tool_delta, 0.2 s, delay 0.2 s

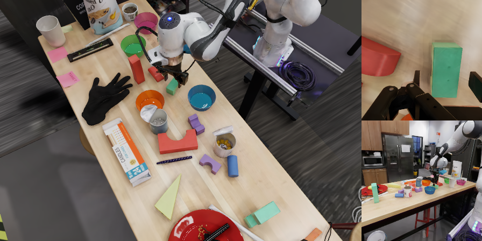R -35 931 657, 0 100 0, 85 0 -53, 67. Camera 976, 0 89 45, 100 0 0

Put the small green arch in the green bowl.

R503504516500500500501
